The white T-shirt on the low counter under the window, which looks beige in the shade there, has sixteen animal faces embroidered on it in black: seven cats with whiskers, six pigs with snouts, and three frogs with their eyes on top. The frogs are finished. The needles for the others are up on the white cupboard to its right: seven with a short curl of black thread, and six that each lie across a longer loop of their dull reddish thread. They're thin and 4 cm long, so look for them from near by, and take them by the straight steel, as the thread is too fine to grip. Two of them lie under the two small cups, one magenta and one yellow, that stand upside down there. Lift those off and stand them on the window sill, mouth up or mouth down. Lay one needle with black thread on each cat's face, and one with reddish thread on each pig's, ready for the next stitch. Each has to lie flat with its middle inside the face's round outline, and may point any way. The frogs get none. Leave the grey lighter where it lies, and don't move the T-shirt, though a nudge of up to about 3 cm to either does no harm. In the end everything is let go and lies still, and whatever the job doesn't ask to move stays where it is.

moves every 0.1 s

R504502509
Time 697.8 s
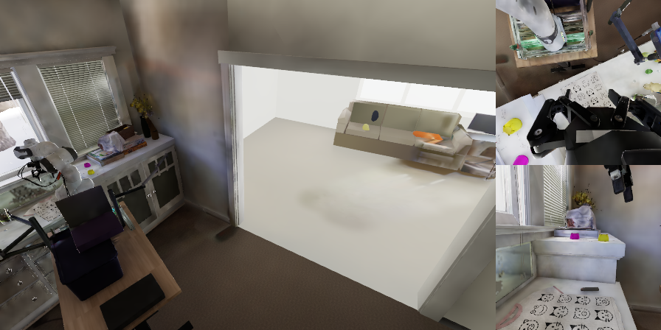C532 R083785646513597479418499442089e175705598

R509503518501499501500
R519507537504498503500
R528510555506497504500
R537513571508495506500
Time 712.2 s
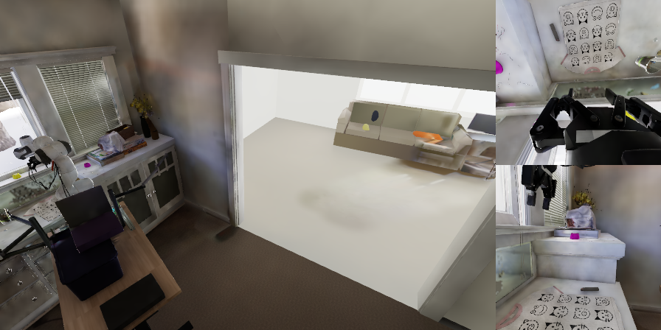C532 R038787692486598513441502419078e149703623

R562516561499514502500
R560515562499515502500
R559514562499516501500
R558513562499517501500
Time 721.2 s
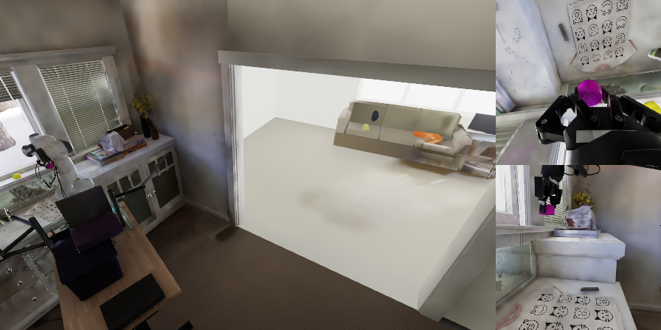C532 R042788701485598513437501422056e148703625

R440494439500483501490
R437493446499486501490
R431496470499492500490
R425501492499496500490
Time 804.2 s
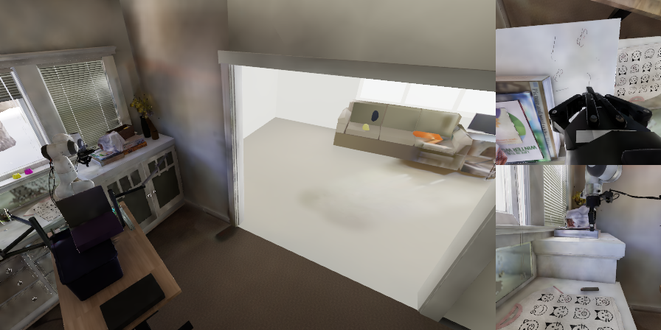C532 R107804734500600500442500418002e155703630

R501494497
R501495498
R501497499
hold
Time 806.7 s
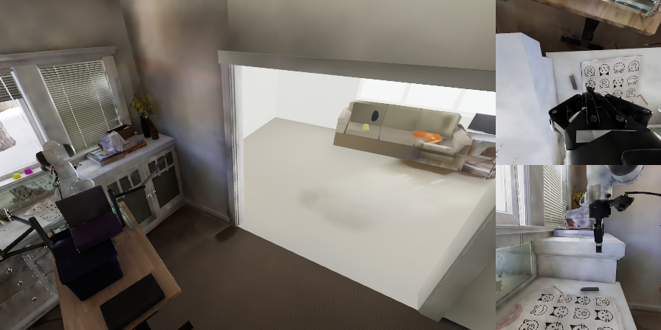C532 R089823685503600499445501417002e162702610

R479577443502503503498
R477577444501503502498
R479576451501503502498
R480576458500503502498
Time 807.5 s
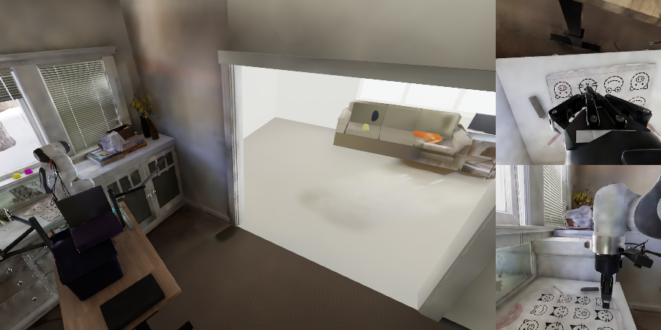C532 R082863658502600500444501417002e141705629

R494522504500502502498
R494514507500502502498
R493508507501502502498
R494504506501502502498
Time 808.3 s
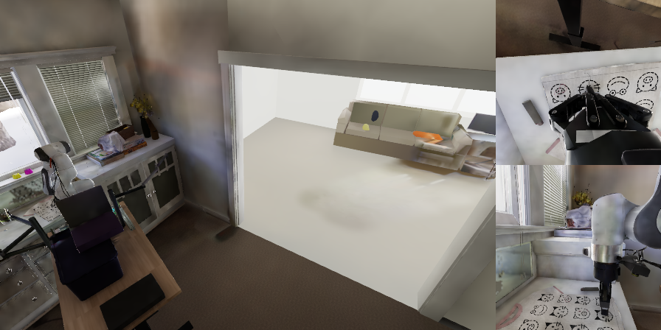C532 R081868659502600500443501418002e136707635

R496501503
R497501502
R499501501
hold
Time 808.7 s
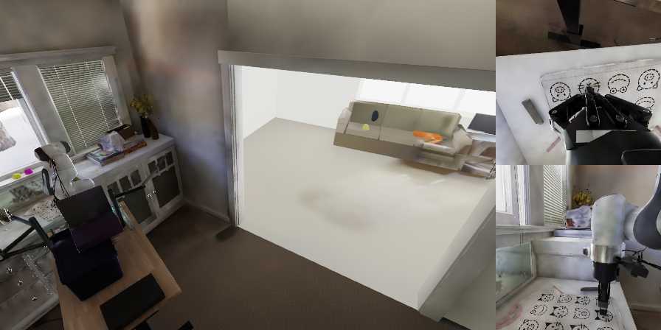C532 R080868660501600500442501419002e136708635

hold
hold
hold
R500498500500499500518
R500498500500499500518
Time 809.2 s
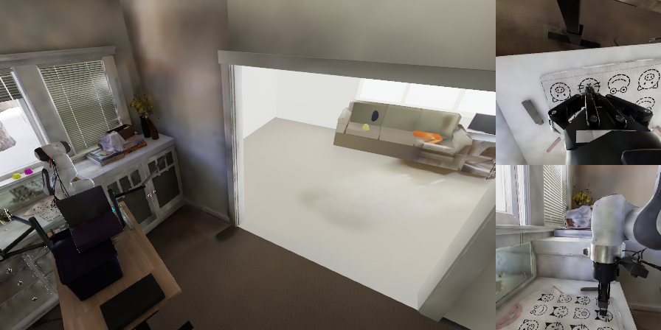C532 R080868660501600500442500419009e136707635

R500488500500500500515
R500478501500501500505
R500458509500502500500
R503441516500503499500
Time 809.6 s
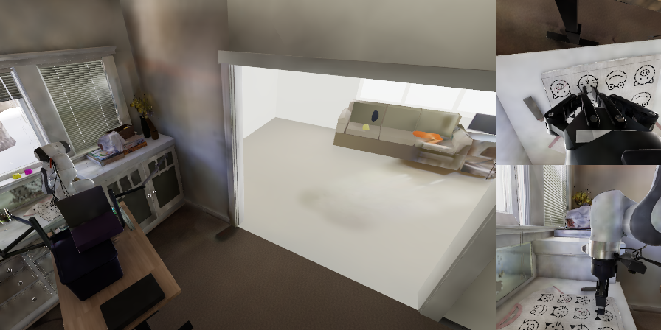C532 R079864661500600500440499420020e139706632

R505426534501506499500
R506419548501507499500
R507417557500509499500
R507419561499511499500
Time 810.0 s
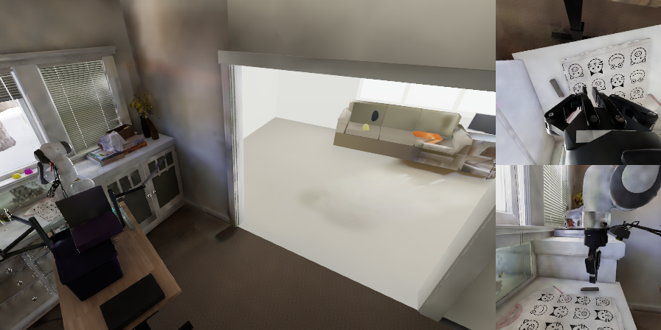C532 R078843676500600503433502425020e150702621

R505422561498512500500
R503425560497512500500
R501428560496512500500
R500430561496513500500
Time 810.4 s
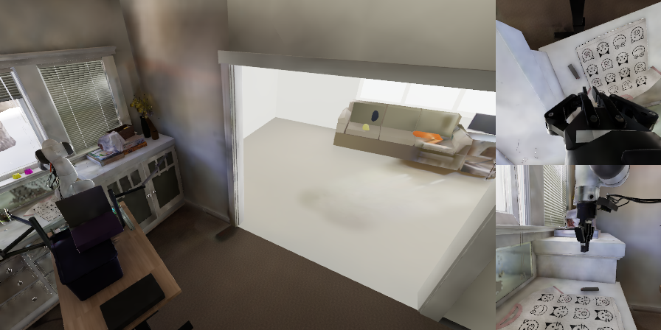C532 R078820696500600503424502436020e154702619

R499439568496513499500
R497449574496513499500
R495469583496513498500
R494486590495513498500
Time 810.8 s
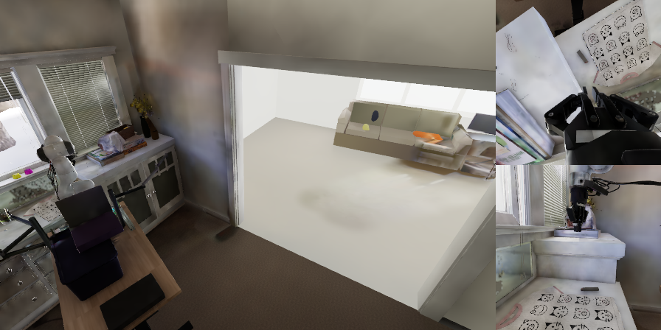C532 R078803718499600504415501447020e151703626

R493500593495512498500
R491509595495511498500
R490510584495508498500
R489509573495506499500
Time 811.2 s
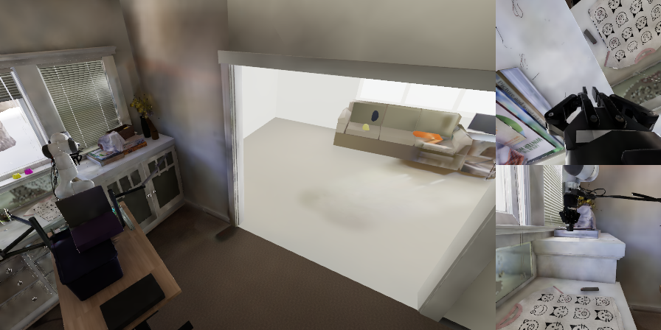C532 R077805745500600503410501456020e143709645

R489505553496504499500
R491501539496503499500
R492497524497502499500
R494495514497501499500
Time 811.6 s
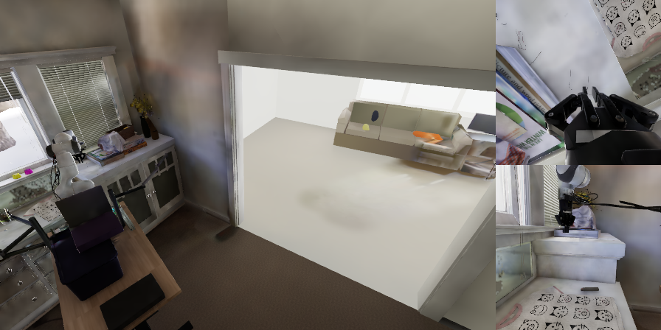C532 R076807757500600502409501459020e138715656

R495495506
R497495501
R498496499
R498497497
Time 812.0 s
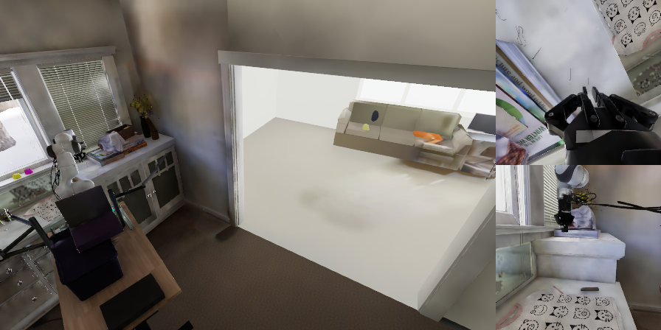C532 R075807759500600502409501460020e137717658

R498497497
R498497497
R497498498
R497499498
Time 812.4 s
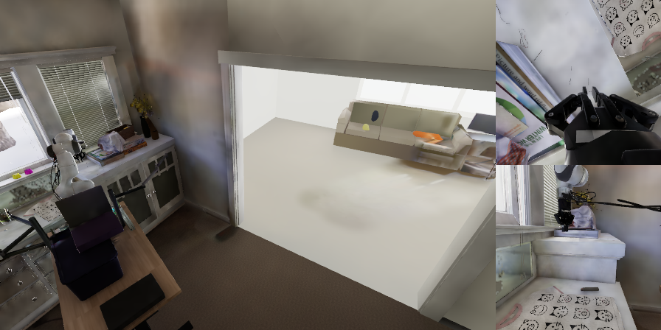C532 R075806759501600500409501460020e137717658

R497500498
R498501498
hold
hold
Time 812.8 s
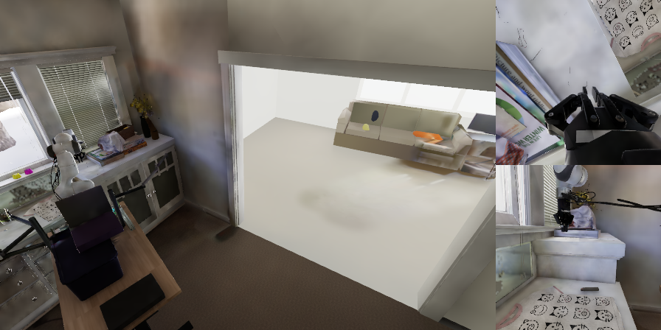C532 R074806758501600500409501459020e137717659

hold
hold
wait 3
R501507492
R502514486
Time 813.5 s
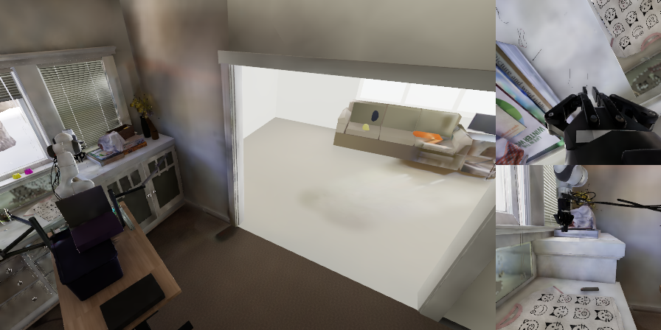C532 R075807758502600499409501459020e137717659

R502522485
R502525487
R502522491
R502518494
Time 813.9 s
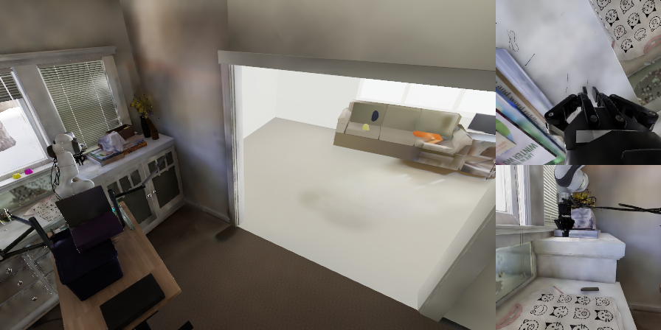C532 R075814755502600498409501459020e137717659

R501513497
R501510498
R500508499
R500507500
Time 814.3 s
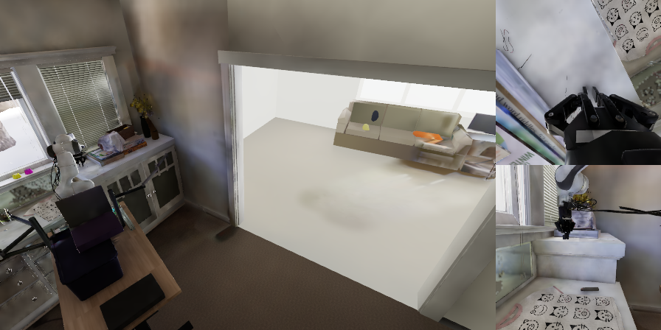C532 R075816754502600498409501459020e137717659

R500507500
R500508500
R500509500
R500509500
R500510500502500501492
R500510500502500501492
R501510500502500501488
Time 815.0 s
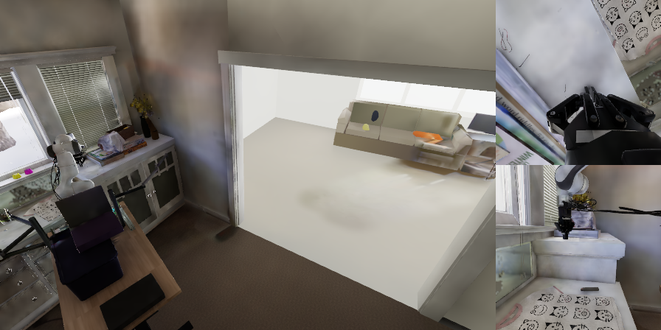C532 R075816754502600498409501459010e137717659

R502509500502500501494
R502508500502500501491
R504508499501500501495
R503508499501500500495
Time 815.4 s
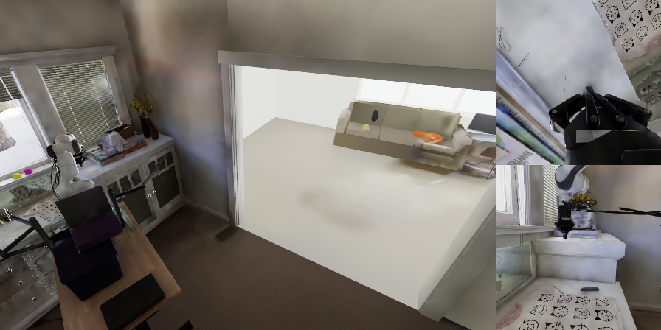C532 R074817754501600499409500459002e137717658

R504508499
R504500499
R504492499
R504481499
R504470499
R504462499
R503458498
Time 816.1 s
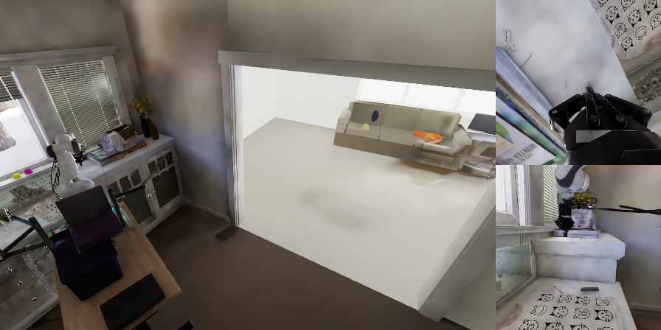C532 R075812755500600500409500459002e138716657

R503463498
R502470497
R502479497
R502486497
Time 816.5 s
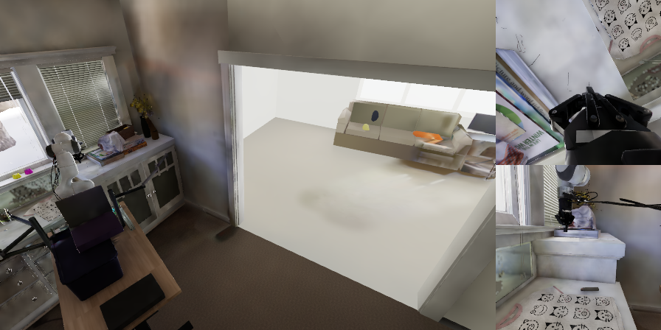C532 R075806755500600501409501459002e139715655

R501489498
R501489498
R501489498
R501489498
R501490499
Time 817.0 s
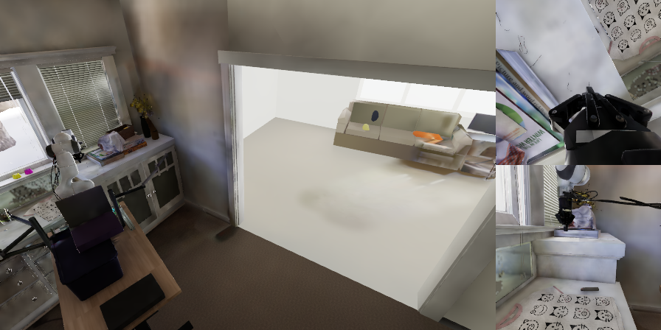C532 R075805754501600500409501459002e139715655

R500493499
R500496499
hold
hold
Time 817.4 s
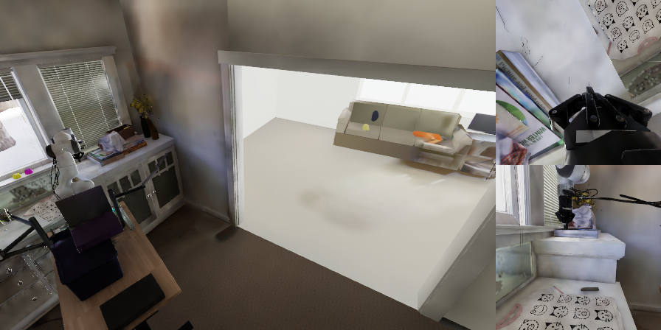C532 R075803754501600500409501459002e139715655

hold
hold
hold
hold
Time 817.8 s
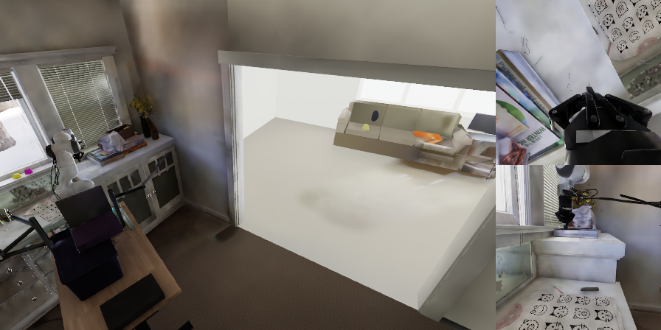C532 R075803754501600500409501459002e138714655

R497501491
R494501482
R488501463
R483501447
R478502429
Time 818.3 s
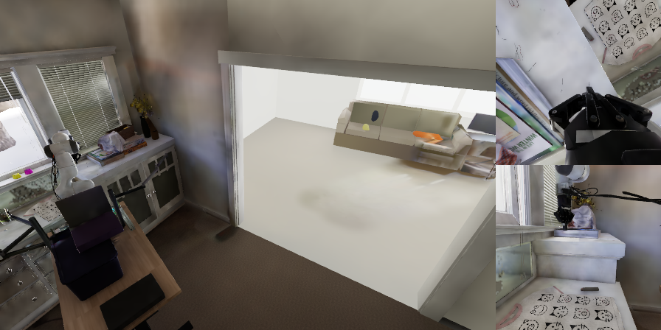C532 R071804745502600498410500457002e139712651

R474504418502502501498
R474515413503503501498
R476525413504503501498
R480542419504503501498
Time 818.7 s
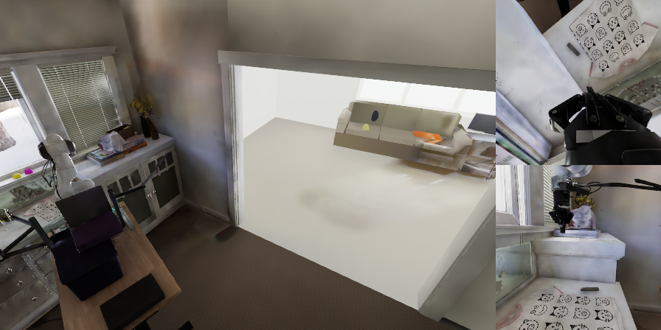C532 R062807721502600497410501457002e141707640

R483554426503503501498
R485564433503503501498
R485569438503503502498
R484570441503503502498
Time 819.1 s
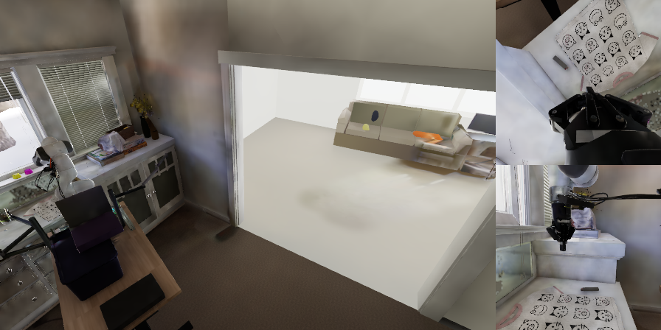C532 R058825700502600498410501457002e140706635

R482570442503502502498
R481571444503502501498
R479573446503501501498
R482571456503501501498
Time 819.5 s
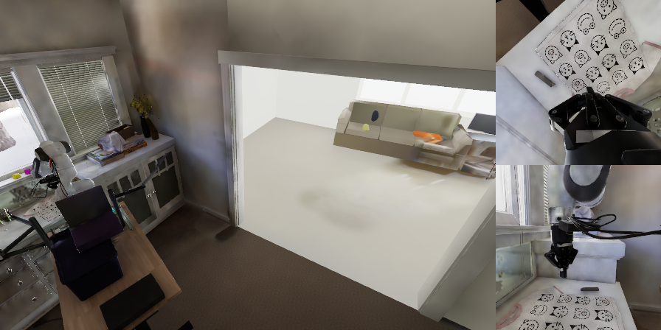C532 R053845682502600498409501458002e135708637

R484569465
R488558479
R490549489
R492536497
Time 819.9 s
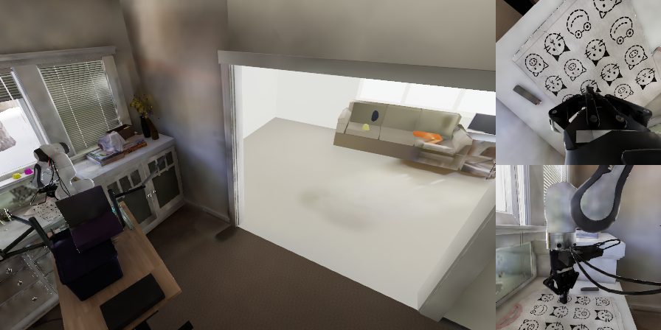C532 R052862674502600498409501458002e126713642

R493527501
R493518502
R492513502
R491508501
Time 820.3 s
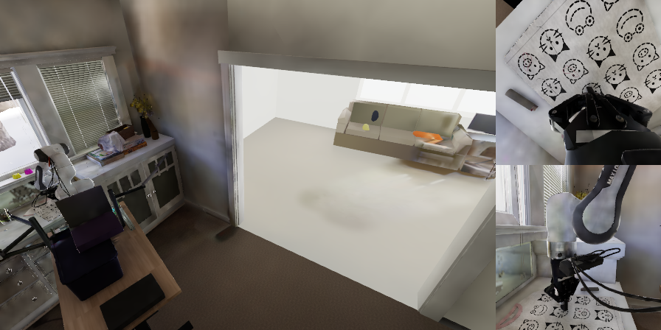C532 R052867674502600498409501459002e123716645

R491506501
R491504500
R492504501
R492504501
R492504501
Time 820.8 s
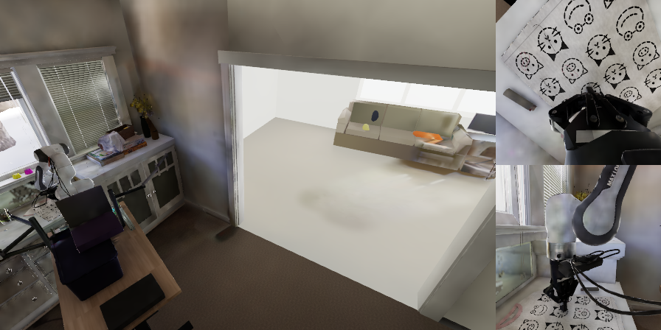C532 R051867674501600499409501459002e123716645

R494504500
R496503499
R498501499
R499500500
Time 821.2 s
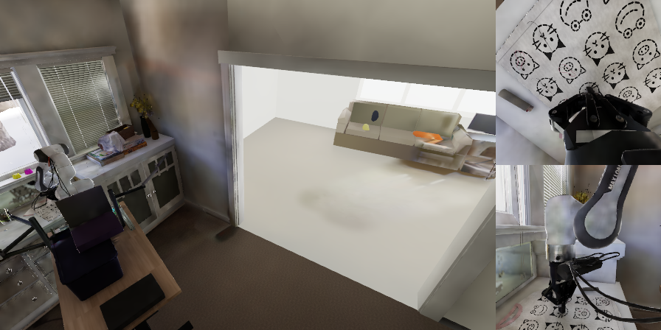C532 R050868674500600500409500459002e122717645

hold
hold
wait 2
R500499500500500500518
R500498500500500500518
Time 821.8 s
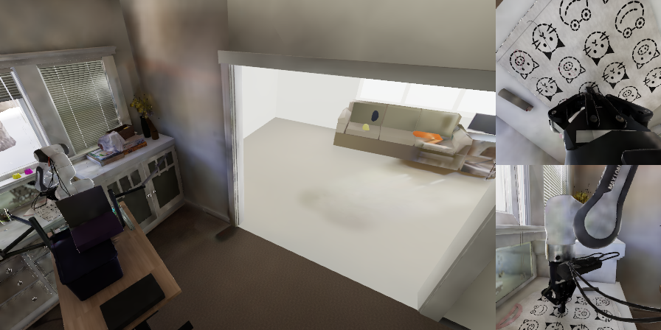C532 R050868674500600500409500459009e122717645

R501488500500500500515
R501479500500499500505
R509459503
R517442506499497499500
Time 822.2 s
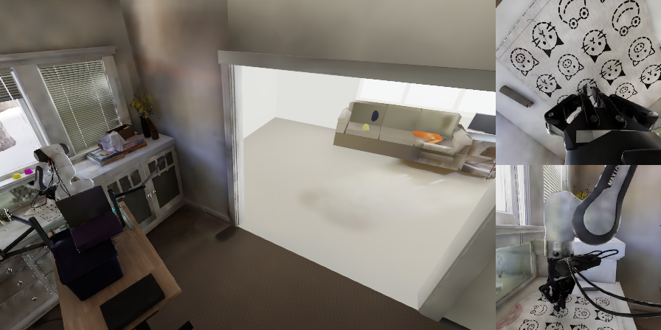C532 R049866675499600501409500459020e123716645

R536428513499496498500
R553420518499494498500
R566418521499493498500
R573419520498492499500
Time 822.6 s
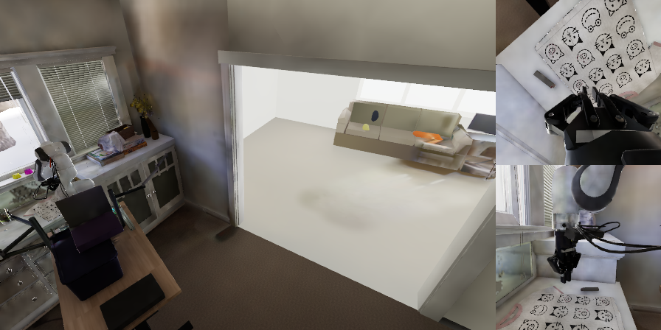C532 R058844685500600502411501455020e138707634

R574422518498492499500
R573424517498491500500
R571426517498491500500
R570428516498490501500
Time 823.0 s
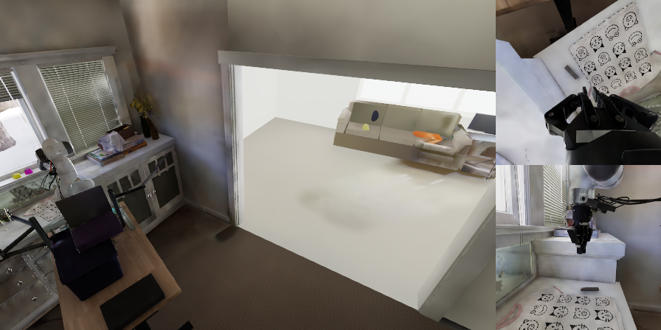C532 R077822695502600503414503449020e153702621

R572436519497490501500
R574444521497491501500
R579460525497491501500
R582473530497491501500
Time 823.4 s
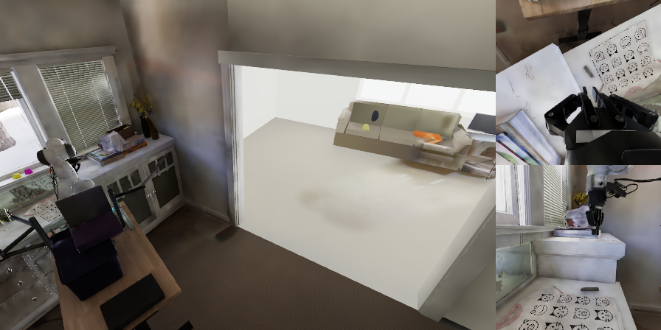C532 R098806706501600503418502443020e163702612

R583488532497491500500
R582498533497491500500
R570502528497492500500
R559503524497493500500
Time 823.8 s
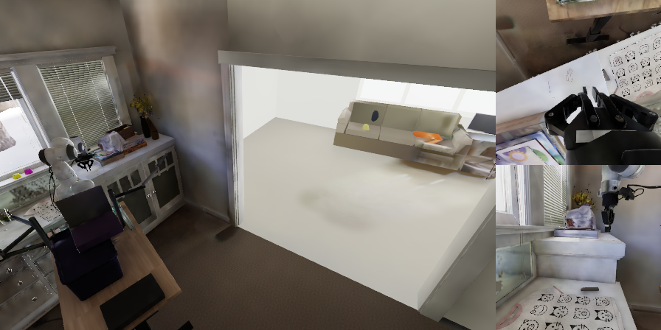C532 R122805718500600502421501439020e166702611

R541503517498494500500
R528502514498495500500
R517502509498495500500
R511501507498496500500
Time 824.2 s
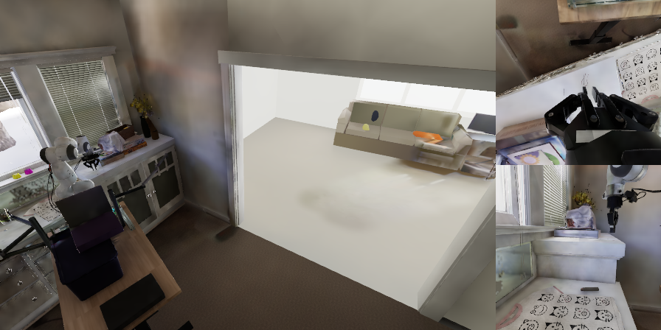C532 R131806722500600501422501437020e166702613

R507500504499496500500
R505500502499497500500
R503499501499497500500
R503499501
R503499501
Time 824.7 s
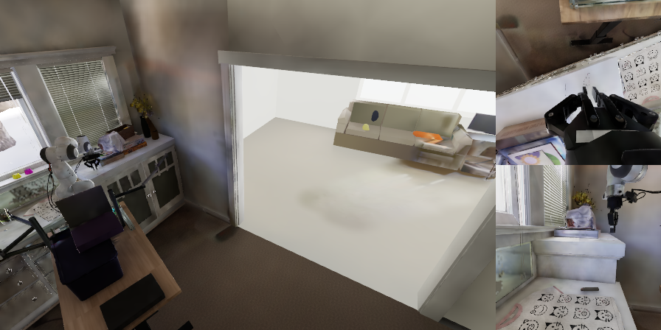C532 R132806723501600501423501436020e166702614

R503499500
R502499500
hold
hold
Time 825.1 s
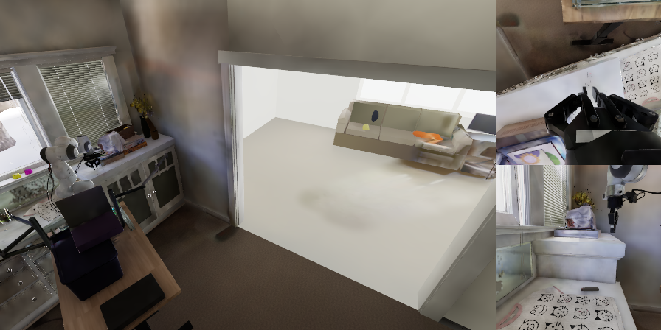C532 R133806723501600501424501435020e166702614

R499500498
R499500498
R499500498
R498500498
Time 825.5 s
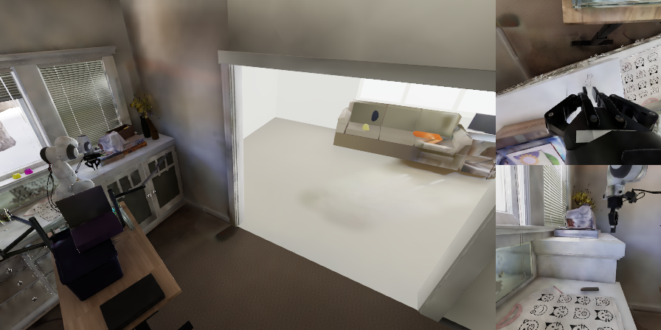C532 R133806723501600500425501434020e166702614

R498500499
R498500499
R503507494
R507514489
R508521488
R507527489
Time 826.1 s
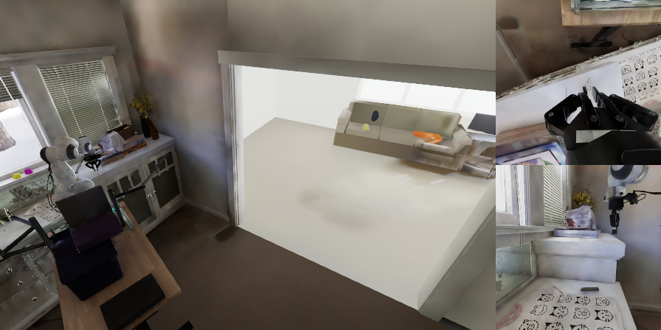C532 R134809721502600498424500435020e166702614

R504526494
R502524498
R501519500503500501500
R500516501503500501500
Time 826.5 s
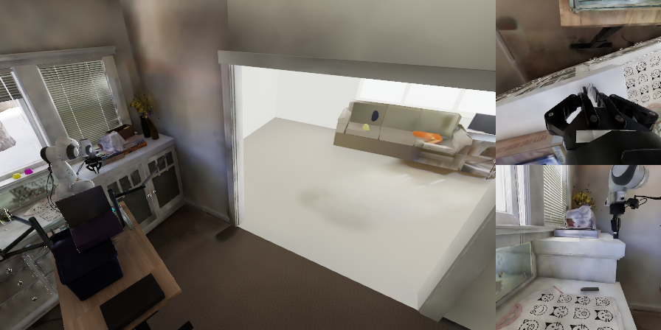C532 R135814719502600497424500435020e165702615

R500513502503500501500
R500511502503500501500
R500510502503500501500
R501509502503500501500
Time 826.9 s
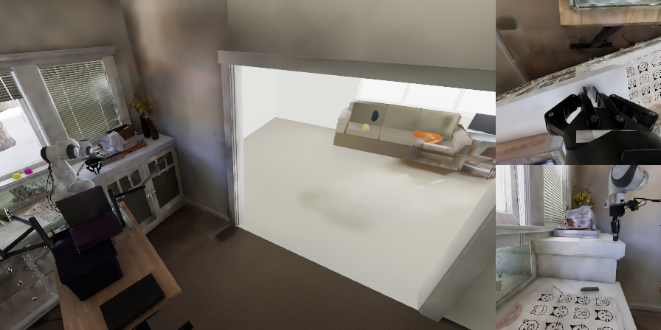C532 R135816719502600497424500435020e165701616

R501508502503500501500
R501508501503500501500
R501508501503500501492
R501508501503500501492
